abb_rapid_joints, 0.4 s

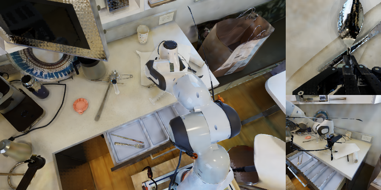R joints 10 19 -19 -112 9 131 -109, 609 -85 32, 2 0 -100, -100 -6 -2, 7. Camera 108 236 1030, 40 -15 -90, -35 -94 0
MoveAbsJ [10.0,18.6,-19.3,-112.1,9.3,130.8,-108.7], vmax, fine, tool0;
g_MoveTo 6.6;

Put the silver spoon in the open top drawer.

MoveAbsJ [13.0,11.9,-19.8,-116.4,5.6,129.6,-102.4], vmax, fine, tool0;
g_MoveTo 0.2;
